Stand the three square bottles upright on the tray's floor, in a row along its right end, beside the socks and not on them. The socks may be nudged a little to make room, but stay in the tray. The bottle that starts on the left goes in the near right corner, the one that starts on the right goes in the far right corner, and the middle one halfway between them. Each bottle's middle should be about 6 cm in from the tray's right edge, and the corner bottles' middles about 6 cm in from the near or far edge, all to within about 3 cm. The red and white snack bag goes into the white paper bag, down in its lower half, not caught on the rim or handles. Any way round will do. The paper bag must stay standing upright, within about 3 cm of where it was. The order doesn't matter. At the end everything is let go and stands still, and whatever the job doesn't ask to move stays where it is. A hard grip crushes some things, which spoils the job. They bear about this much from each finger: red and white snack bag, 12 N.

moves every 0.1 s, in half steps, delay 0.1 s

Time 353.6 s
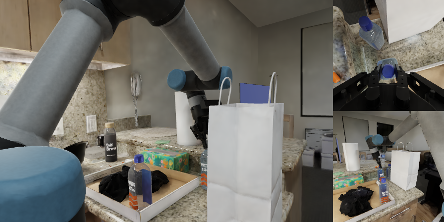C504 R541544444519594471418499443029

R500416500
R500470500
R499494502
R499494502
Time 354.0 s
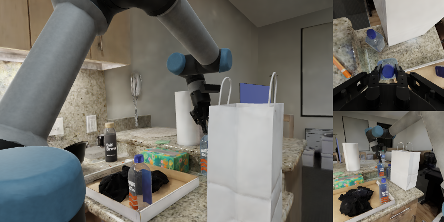C504 R541534444519594471418499443029

R499494502
R502494501
R502494501
R500496500
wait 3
R470498496
R397494479
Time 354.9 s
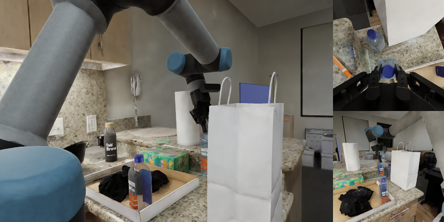C504 R540534444519594472418500443029

R311492452
R264496423
R279502411
R345504428
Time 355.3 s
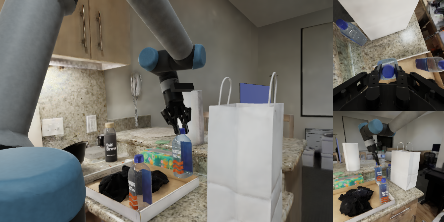C504 R503533432520594472418500443029

R428504463
R481502489
hold
hold
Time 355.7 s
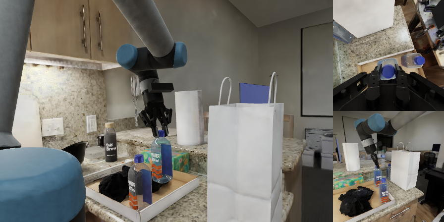C504 R494533427520594472418500443029

R499504497
R499504497
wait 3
R501532503
R501590503
R500612500
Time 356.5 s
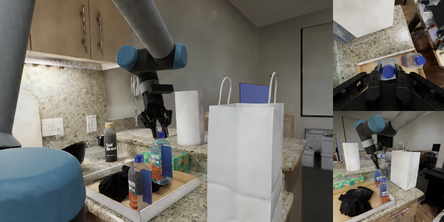C504 R494539428520594472418500443029

R499574497
R499524497
R500504500
hold
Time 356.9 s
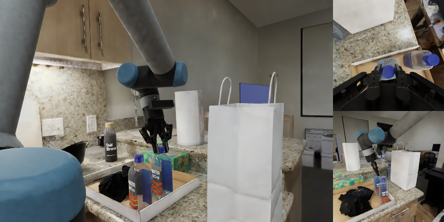C504 R494548427520594472418500443029

hold
R500502500500500500529
R500502500500500500529
R500490500500500500529
R500478500500500500518
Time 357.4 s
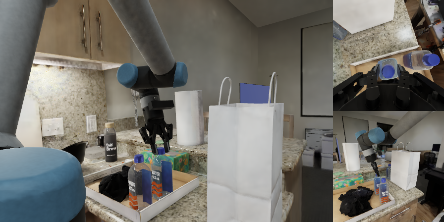C504 R494548427520594472418500443047

R500466500500500500505
R500464500
R501462503
R501466503
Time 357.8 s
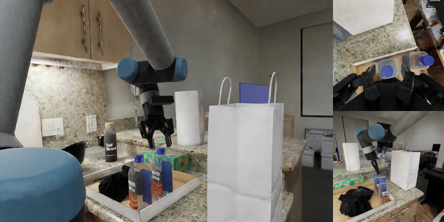C504 R494543427519594471418499443058

R501476503
R500488500
R500494500
R500494500
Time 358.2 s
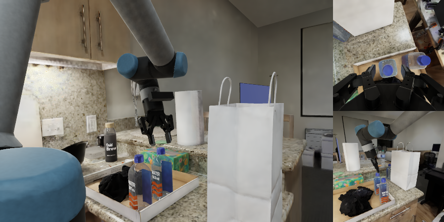C504 R494541427519594471418499443058

R500494500
R500494500
hold
hold
hold
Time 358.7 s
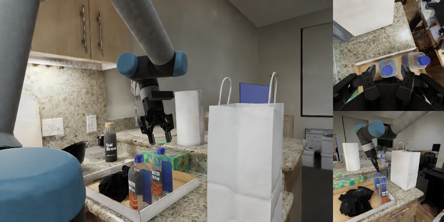C504 R494540427520594472418500443058

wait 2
R514498507500504500500
R557494524500518500500
R617490542502538501500
R675490550502556501500
R716492543500566500500
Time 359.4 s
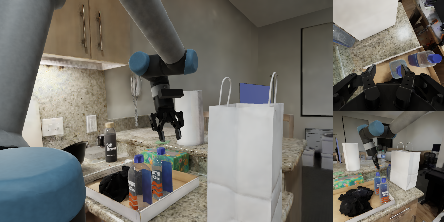C504 R507538432515594470410500455058

R741496526497572501500
R742502503497570501500
R722508483499564502500
R679512473500552500500
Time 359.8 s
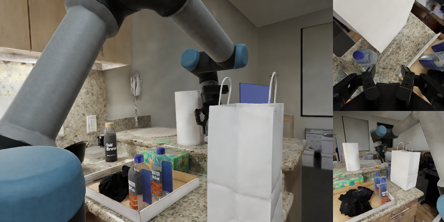C504 R554536436499594466400500502058

R617514475498534499500
R553512487498516499500
R515510494
R503508499
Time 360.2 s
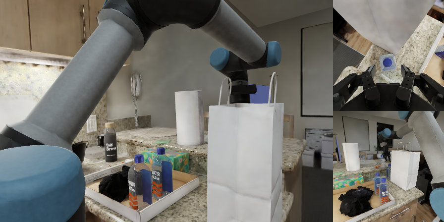C504 R568537433495594467401501517058

R503506497
R503506497
R503506497
R503506499
R503504499
hold
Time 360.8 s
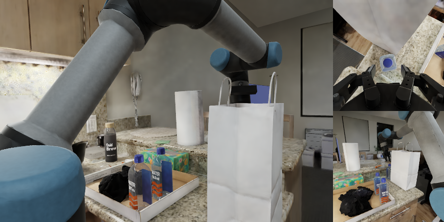C504 R569537433494594466401500517058

hold
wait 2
R501526492
R498572476
R494590468
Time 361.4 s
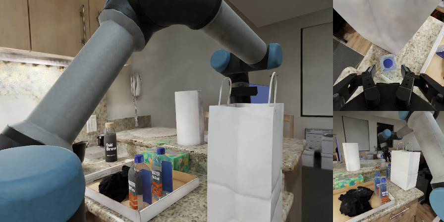C504 R569543431494594466402500517058

R495558477
R498516493
hold
hold
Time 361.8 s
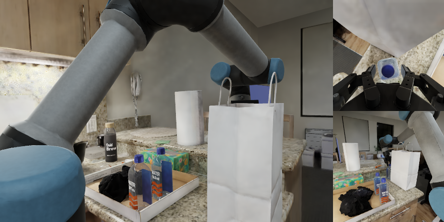C504 R568550428494594466402500518058

hold
R500498500499500502460
R500498500499500502460
R500500500500500500460
R500500500500500500471
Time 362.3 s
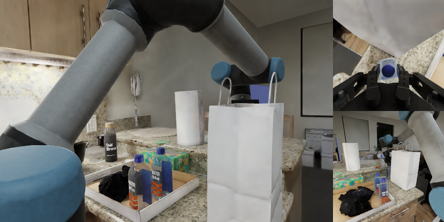C504 R568550428494594466402500518029

R500500500500500500481
R498500499500500500481
R498502499500500500481
hold
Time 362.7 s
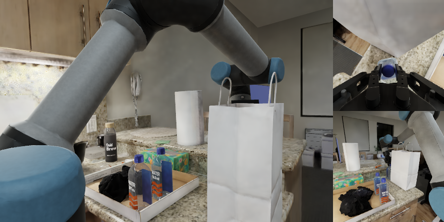C504 R568550428494594466402500517029

hold
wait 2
R499468502
R499406502
R500378500
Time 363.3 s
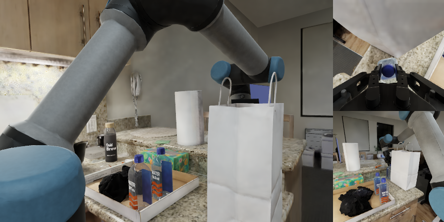C504 R568544428494594466402500518029

R499416502
R499468502
R501492503
R501492503
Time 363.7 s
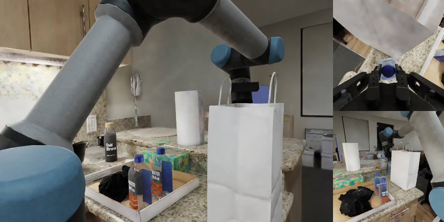C504 R568535428494594466402500518029

R501492503
R501494503
R500496500
R500496500
hold
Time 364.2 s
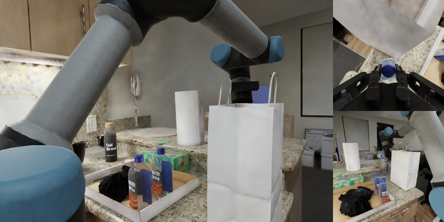C504 R568534428494594466402500518029

hold
R466500518
R383500557
R280500593
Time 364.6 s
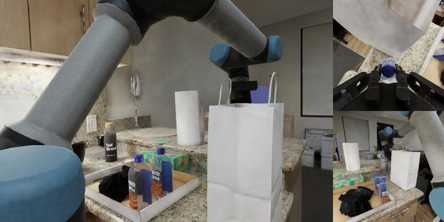C504 R562534432494594466402500518029

R212498599
R305498557
R330500534
R378502517
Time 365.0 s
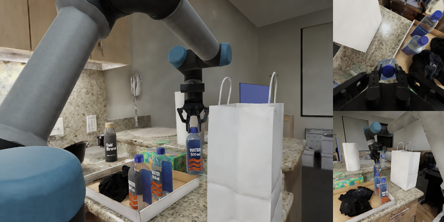C504 R524533445494594466402500518029

R398500513
R474500502
hold
hold
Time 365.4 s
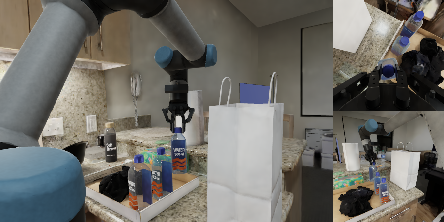C504 R510533447494594466402500517029

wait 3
R500532500
R500588500
R500612500
R501576498
R500528500
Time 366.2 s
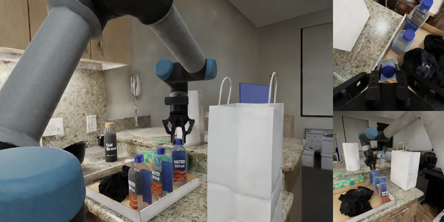C504 R510547447494594467402500518029

R500506500
R500506500
R500506500
R500506500
R500504500
hold
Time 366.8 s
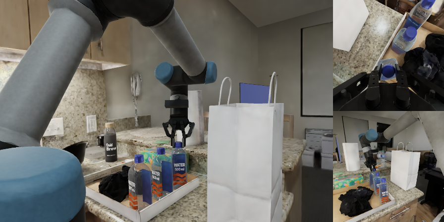C504 R510548447494594466402500518029

hold
hold
R500502500500500500540
R500500500500500500540
R500500500500500500540
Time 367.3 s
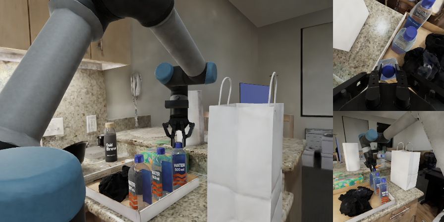C504 R510548447494594466402500518035

R500500500500500500540
R500500500500500500530
R500500500500500500517
hold
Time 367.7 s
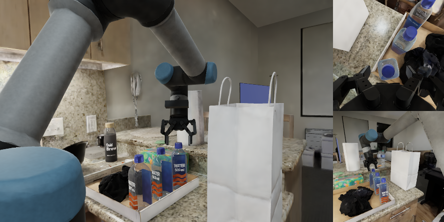C504 R510548447494594466402500518083

hold
hold
R503474510
R506416525
R507362536
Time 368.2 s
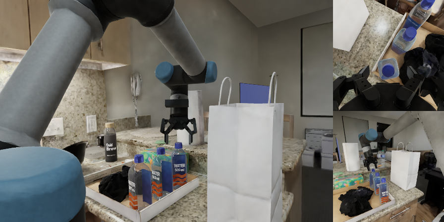C504 R511543448494594466402500518085

R502370530
R499426515
R499476504
R497494501
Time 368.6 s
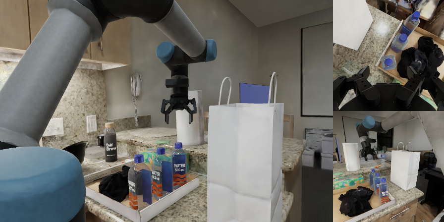C504 R511528452494594466402500518085

R499494502
R499494502
R500496500
hold
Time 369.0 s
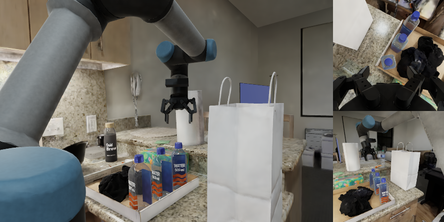C504 R511527452494594466402500518085

hold
hold
hold
hold
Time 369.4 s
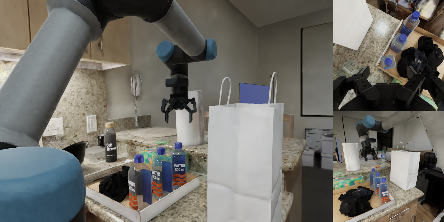C504 R511527452494594466402500518085

hold
hold
hold
hold
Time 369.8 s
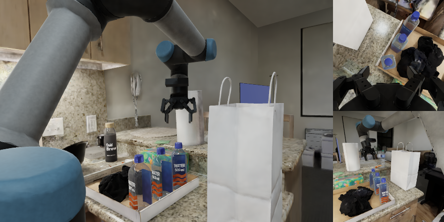C504 R511527452494594466402500518085

hold
hold
hold
hold
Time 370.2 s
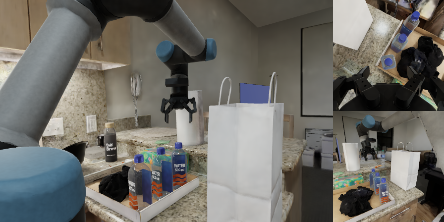C504 R511527452494594466402500518085

done
